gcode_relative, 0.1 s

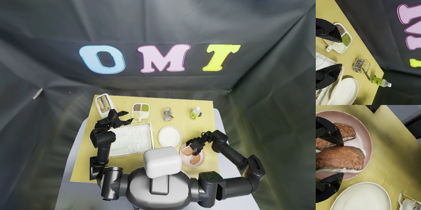R 263 -243 58, -26 34 -90, 80 60 0, 71. L 449 243 286, 56 -60 -58, -73 -68 0, 55. Camera 46 9 1357, 43 3 -90, 6 -100 0

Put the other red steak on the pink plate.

T1 G91 G1 X-1.0 Y0.5 Z-4.4 A0.0 B0.0 C0.0 S30.4
T2 G91 G1 X0.0 Y0.0 Z0.0 A0.0 B0.0 C0.0 S55.1
